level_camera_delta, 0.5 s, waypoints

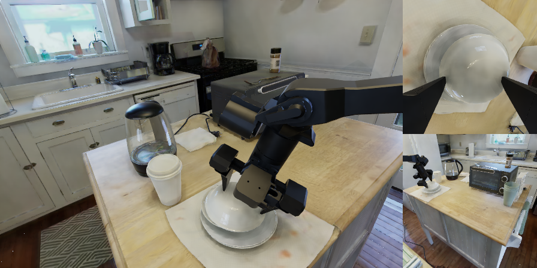R 65 333 331, -30 94 18, -81 -35 47, 86. Camera 409, -4 46 89, 100 9 0

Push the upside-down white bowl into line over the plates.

R497499501500500500500
